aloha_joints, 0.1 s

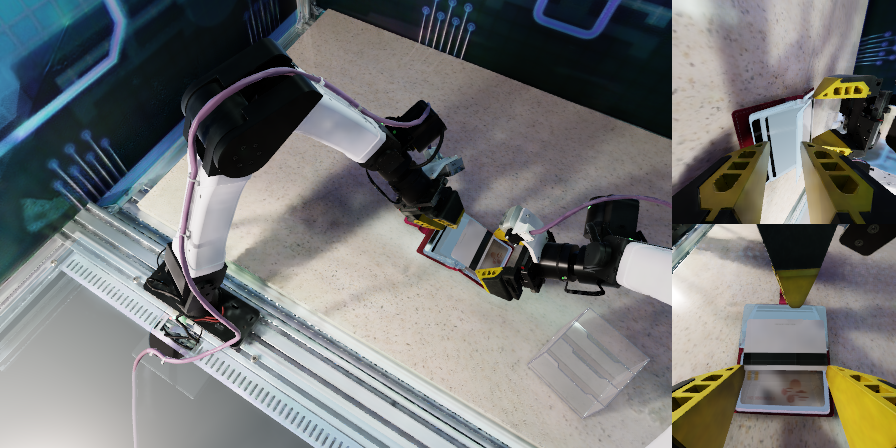R joints 17 113 59 -16 -48 -64, 326 -75 26, -1 78 -62, 100 0 0, 84. L joints -26 115 63 -8 42 -36, 336 17 34, 4 -76 -65, -5 -65 76, 33. Camera -83 -10 705, 41 25 -87, 52 -85 0
[-0.453, 2.003, 1.102, -0.141, 0.733, -0.637, 0.35, 0.289, 1.973, 1.032, -0.283, -0.846, -1.125, 0.88]

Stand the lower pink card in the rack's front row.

[-0.444, 2.017, 1.076, -0.199, 0.691, -0.627, 0.35, 0.258, 1.936, 1.010, -0.314, -0.850, -1.142, 0.86]
